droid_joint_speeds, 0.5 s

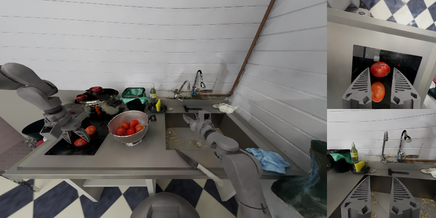R joints -70 -3 -3 -148 1 -51 3, 579 -168 120, 96 14 -24, 14 -99 0, 76. L joints -100 78 161 -85 51 -71 -30, 419 536 40, 10 7 -99, -17 98 5, 84. Base. Camera 48 25 514, 84 -1 -54, 0 -100 1

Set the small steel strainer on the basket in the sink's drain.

[0.16, -0.11, 0.14, 0.11, 0.09, -0.12, 0.23, 0.36, -0.08, -0.02, 0.01, 0.02, -0.09, -0.05, -0.07, 0.30, 0.000, 0.000, 0.000]
